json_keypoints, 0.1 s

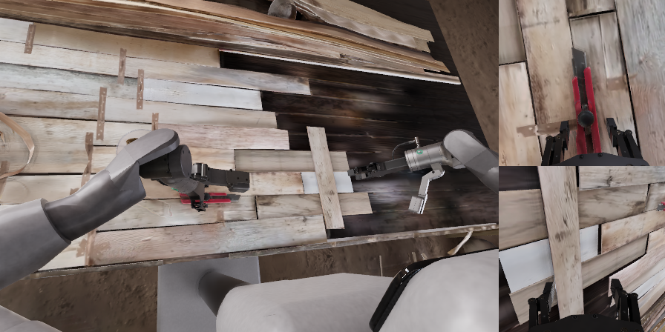R 328 -339 99, -1 58 -82, -1 82 58, 71. L 287 107 39, -3 -39 -92, -100 6 1, 49. Camera 145 195 701, 31 -30 -90, -8 -95 29
{"right": {"points": [328.4, -408.3, 196.7, 328.1, -376.5, 72.3, 327.4, -302.0, 124.8]}, "left": {"points": [291.6, 153.1, 149.4, 253.1, 109.0, 39.1, 321.8, 104.6, 38.4]}}

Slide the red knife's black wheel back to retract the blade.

{"right": {"points": [328.5, -408.2, 196.7, 328.1, -376.9, 72.1, 327.4, -301.6, 125.0]}, "left": {"points": [292.0, 153.8, 150.7, 253.7, 110.2, 40.0, 323.2, 105.6, 39.7]}}
